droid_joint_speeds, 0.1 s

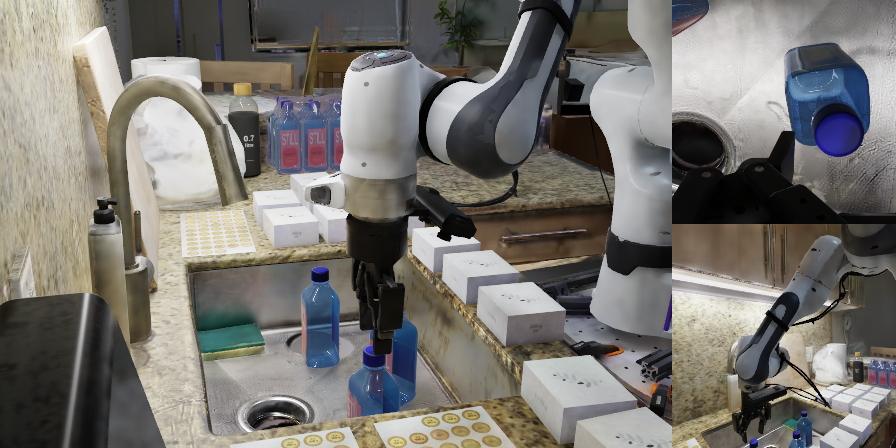R joints 1 9 5 -137 -2 147 19, 498 49 36, 0 0 -100, 19 98 0, 57. Camera 875 772 459, -39 -87 -32, -91 41 0

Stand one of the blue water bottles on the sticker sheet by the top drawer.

[0.00, 0.09, 0.00, 0.00, -0.02, 0.09, 0.01, 0.35]
